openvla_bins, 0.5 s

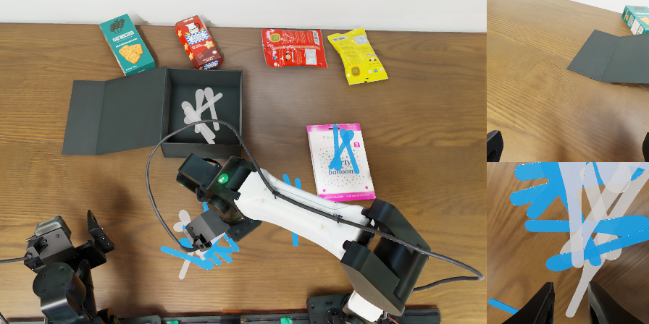R -21 123 854, -2 36 93, -60 -75 28, 23. L -331 121 774, -37 -68 64, 91 -39 12, 90. Camera 924, 7 -34 -94

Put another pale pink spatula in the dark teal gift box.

133 136 140 127 129 129 63 128 128 128 128 128 128 255
